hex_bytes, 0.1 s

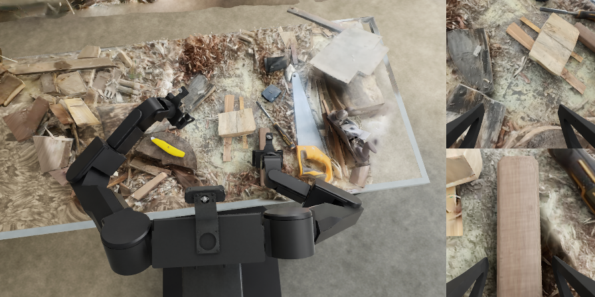R 160 1273 357, 0 90 43, 100 1 -1, 74. L -159 1126 492, 54 80 28, 59 -12 -80, 85. Camera 1292, -1 96 29, 100 1 0

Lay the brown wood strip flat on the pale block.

7FF7FF80A80080080048B80080080080080080027C
